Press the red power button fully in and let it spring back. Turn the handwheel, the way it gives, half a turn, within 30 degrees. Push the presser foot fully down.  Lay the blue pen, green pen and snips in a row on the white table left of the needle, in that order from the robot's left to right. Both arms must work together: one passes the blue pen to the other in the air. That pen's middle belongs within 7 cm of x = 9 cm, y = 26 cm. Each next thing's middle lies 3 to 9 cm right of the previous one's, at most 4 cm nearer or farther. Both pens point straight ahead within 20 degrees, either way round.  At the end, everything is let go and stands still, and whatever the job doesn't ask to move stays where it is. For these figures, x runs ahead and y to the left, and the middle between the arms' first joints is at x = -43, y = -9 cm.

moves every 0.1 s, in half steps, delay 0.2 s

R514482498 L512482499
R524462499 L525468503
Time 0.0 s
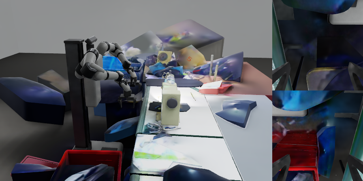C520 R485680666500600501600500491089e427592616 L496681755499600500401499510089e449592815

R568458511517512492460 L565460491496508484460
R600468529535522486460 L592466478493518469460
R613496536544530483460e534536502 L612484472491524455460e515498490
R604520547551530486472e537554504 L617498467488526449460e519508488
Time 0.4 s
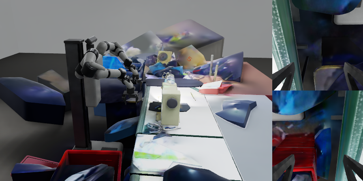C520 R495672666504600508599497484065e428592616 L504675753505600498401506515065e450591814

R614518550550532480488 L619506467486528447462
R618516549549534474500 L619510465482528448477
R598528550546532479500 L613526465479528452500
R591532544542530479500 L611534466479528454500
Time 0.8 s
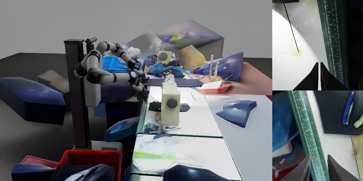C520 R517672672522591534592492463026e434601616 L525672747536592486413539529003e452592813

R570520536532522482500 L601538467479526458500
R546514531523514489500 L591538466478524464500
R520506520511506495500 L564532475483518476500
R507498509 L542524483488512483500
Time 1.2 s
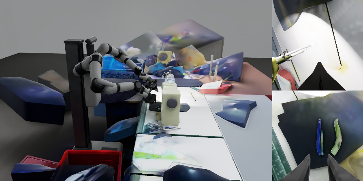C520 R537678680545573551580491441026e439618619 L551676739562568461442573537000e459606810

R500496504 L517512488493506491500
R500496504 L505504491
R501496506 L500506504
R500496504 L503506506
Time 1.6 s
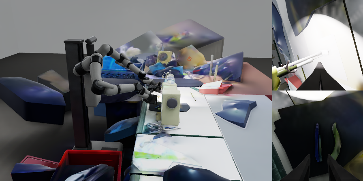C520 R538678681547571552579492439026e440621620 L559679735565558451453581535000e462615806

R500496502 L502504504
L500504502
L500504502
hold
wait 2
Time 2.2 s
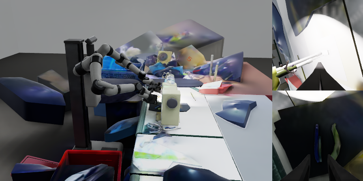C520 R539678681548571552579492439026e440621620 L559679735565558451453581534000e463615806

hold
L511514493
L523528485
L524536479
L519534474
R505520509 L512526483
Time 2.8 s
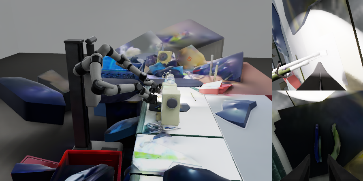C520 R539678681548571552579492439026e440622620 L562683735566558453453581535000e464618803

R512538519 L505520489
R513546525 L502514496
R509546525 L500512498
R510532519 L498514498
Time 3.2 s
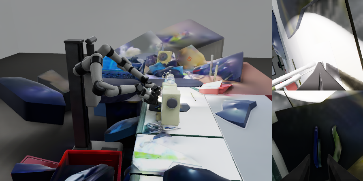C520 R540681683548570553579492439026e441624622 L565688732566558452453581534000e466623800

R509526513 L498514498
R503522508 L498516498
R498522504 L496520498
R496518502 L494518501
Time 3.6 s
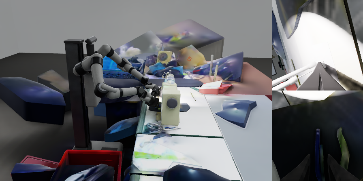C520 R543686686548570553579492439026e444628625 L565689732566557452454582534000e467624799

R496514500 L492516501
R496512498 L492516501
R494512499 L492516501
R496512498 L492516501
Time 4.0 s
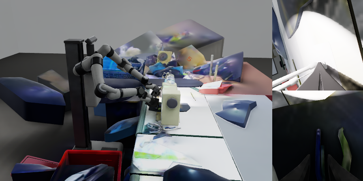C520 R543687687548570553579492439026e444629625 L566689732567556451455583534000e467625798

R494512499 L492516501
R494512499 L492516501
R494512499 L492516501
R494506499 L492516501
R494498499 L492516501
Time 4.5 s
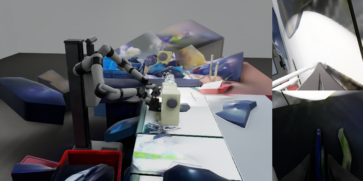C520 R543687687549569553579491439026e444629626 L566689732567556451455583534000e467625798

R494498499500500504473 L492516501
R496498500500500502473 L490516501
R498498498500500502486 L492516501
R500498498500500500491 L490516501
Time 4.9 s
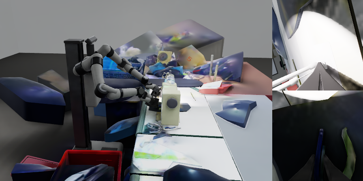C520 R543687688548569553579492439011e444629626 L566689732567556451455583534000e467625798

R500498498500500500491 L490516501
R500496498500500500491 L492516501
R493482491 L490502501
R486468481 L490490503
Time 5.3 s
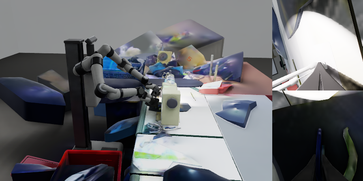C520 R543688688548570553579492439009e444629626 L566689732567556451455583534000e467625798

R477446478496492498491 L477482513
R476426483493482495491 L470474521
R483434508485462488491 L450466538504502502500
R487456532480446484491 L431462548506504499500
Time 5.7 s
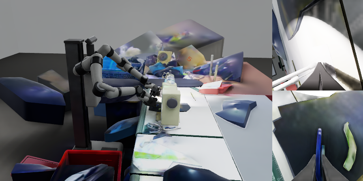C520 R538683684545571554581493442009e441625622 L563688732566557451454582534000e465622801

R488470552480438482491 L422460539513522491532
R494468551482440482491 L424458526520538484532
R495468549482440482491 L435458509522548479525
R494470551482440480491 L441460496522550479506
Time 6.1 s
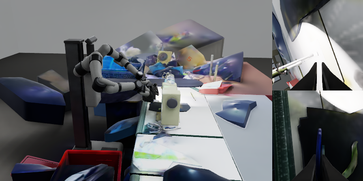C520 R533677690530576558595480477009e442617621 L548681737562558447461581544016e459612810

R492472553485440477491 L445466496520548478500
R490472553487438477491 L443464492519550476500
R489474549491438477491 L441466492517550476500
R491474549493438477491 L441464492513550474500
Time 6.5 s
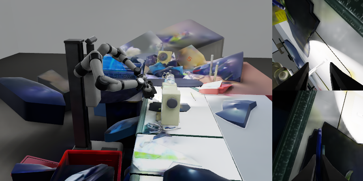C520 R530673699515580558592468521009e447615624 L536675736550558436493577564031e454603813

R491476549497440474491 L441464492511548473500
R494470551499440472491 L439468495511548473500
R491472549503438473491 L445470494507544475500
R493472549505438473491 L453472495506538477500
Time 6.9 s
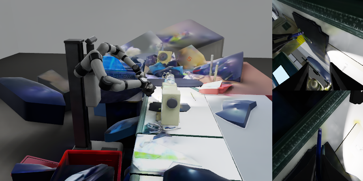C520 R526671707502581558569457558009e452617628 L524668733536556425532568566031e451597815

R493474549505440473491 L466480498504528483500
R490474551505440471491 L474486499505518489500e487500509
R491472547507446473491 L486494502504508496500e489506511
R495474543506450477491 L492502503
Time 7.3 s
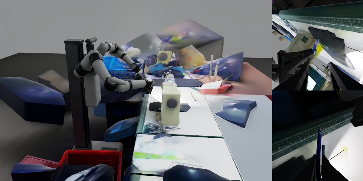C520 R523668716490581558531447579009e460621637 L516663732526554420557559557031e449594815

R497480530504464483491 L491512507
R501480526503478488491 L497504506
R502484514501488492491 L499502506
R506488501500496496491 L499502506
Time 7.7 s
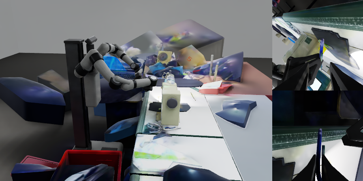C520 R522667722483580558503442581009e466622645 L515662731524553419560558556031e448595816

R504490502 L498502504
R504490504
R504490504
R502490504
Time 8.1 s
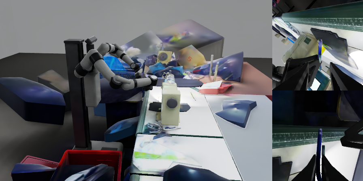C520 R521666723483580557498442581009e467621647 L515663732524554419559558556031e448595817

R502490502
R502494500
hold
hold
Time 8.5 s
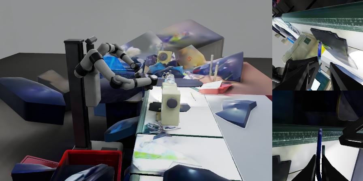C520 R522665723483580557497442581009e467621647 L515663732524554419559558556031e448595817

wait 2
L503510488504504504500
L505522473507508507500
L510522461504508504500
L512516460502506502500
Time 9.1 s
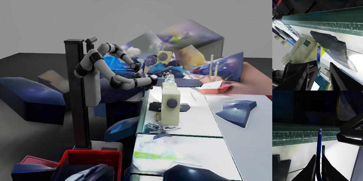C520 R522665723483580557497442581009e467621647 L514664732522556420558558557031e448595816

L509516469
L509516471
L506508479e506528499
L503502490e502520502
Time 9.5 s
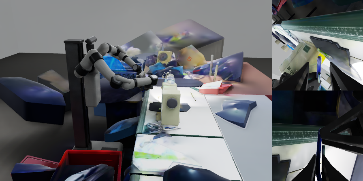C520 R522665723483580557497442581009e467621647 L515669725517559421559558556031e454600814

L497500494500502498469
L496502496500502500469
L502498498500500500482
L502498498500500500495
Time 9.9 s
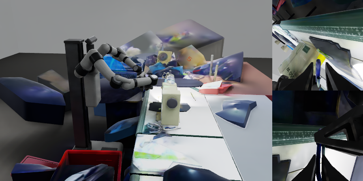C520 R522665723483580557497442581009e467621647 L516670724518559421560557556012e454603814

L500500498500500500495
L500500498500500500495
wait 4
R500500500500500500519
R500500502500500500519
R500500502500500500516
hold
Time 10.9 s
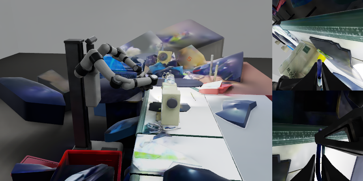C520 R522665723483581557497442581011e467621647 L516670724518559421560557556006e454603814

hold
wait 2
R503482488
R507464473
R512450440500508500540 L510502521506494501495
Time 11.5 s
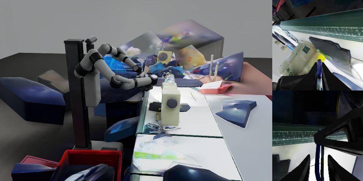C520 R522664723483580557497442581026e467620647 L516670724518559421560557557006e454603814

R514454412498518500540 L519506540512490503495
R511468380496536502540 L533512579525482507495
R508476368498550504525 L550512607533474508495
R502484353498556504514 L560508628541472510495
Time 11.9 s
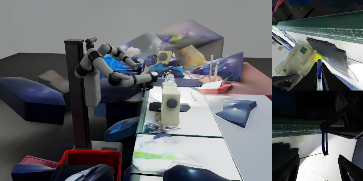C520 R524654712488580559503441581066e463613639 L517671728519563425556556561006e454602814

R497490347499558506500 L561506630541472510495
R492488352501556506500 L561504630541472510495e506486497
R490486354503556506500 L556504629542474512495
R488486354500556504500 L554510625542476513495
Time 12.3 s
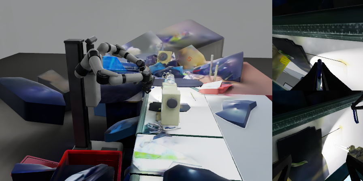C520 R525649685508580559533442574085e445603621 L528674753525583450538539584006e454596814

R486486355500556504500 L553516617540478516495
R482484357503556506500 L551520601536482512495
R482488357503556506500 L550526591533486510495
R484488357500556504500 L531544559523490510495
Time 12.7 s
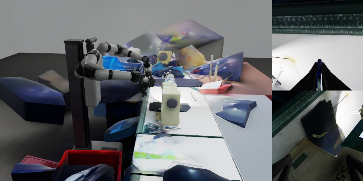C520 R524644657529579554559441555085e428591614 L539677780522596481518515597006e458597811

R486484359502556504500 L521552530515494504495
R502484359502554504500 L507552505506500503495
R518482357502554502500 L502550496
R550482370502550502500 L500536498
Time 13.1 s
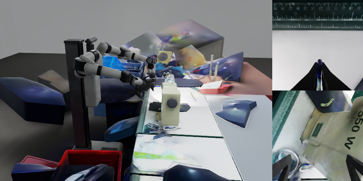C520 R522641630545579542577442527085e417582614 L545684792518598498511500599006e465602805

R572482387502544502500 L504524498
R598488437504534502500 L504510496
R605500484504522504500 L504504498
R587502508502512502500 L502504496
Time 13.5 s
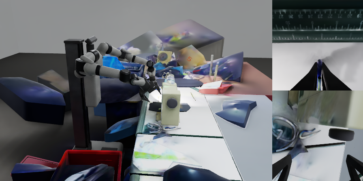C520 R531635605557579525581441502085e418583613 L545691792517599498512500599006e467606804

R564498511502508500500 L502504496
R530496501 L502504496
R509498493 L502504496
R499502494 L502504496
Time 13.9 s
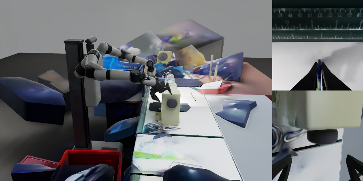C520 R549635604558579521581442492085e432592614 L545691792517598498512500599006e467606804

R497502492 L502504498
R497502492 L502504498
R497502492 L502504496
R497502494 L502504496
R500502496 L500504496
L500504496
L502504496
L502502498
L500504496
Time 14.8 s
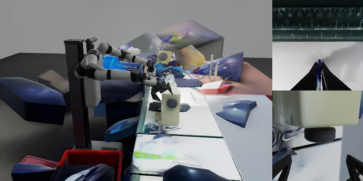C520 R549635603558579520581442491085e433593615 L545691792517598498512500599006e467606804

R511510507501500506500 L500504496500500500515
R521520512501500510500 L502504496498500500515
R535530526504498514500 L502502498500500498513
R540536534504498516500 L498504504
R538536530504498514500 L501502508
